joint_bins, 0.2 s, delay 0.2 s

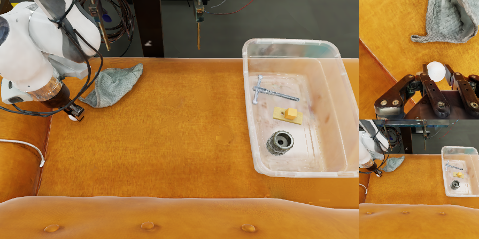R joints -30 79 -1 -104 -12 180 11, 401 -228 26, -6 1 -100, 50 86 -2, 35. Camera 730 95 657, -44 0 -90, 1 100 0

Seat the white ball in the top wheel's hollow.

130 115 128 114 128 129 129 73
